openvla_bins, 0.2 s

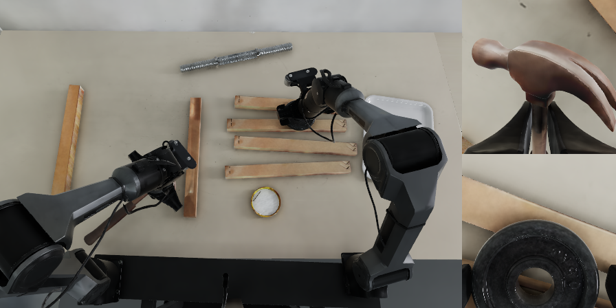R 197 -114 912, -7 12 99, 96 -26 10, 106. L -192 80 794, -30 26 92, 65 76 0, 13. Camera 851, 0 -34 -94

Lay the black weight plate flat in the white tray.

128 128 128 128 128 128 255 123 134 133 138 117 153 0
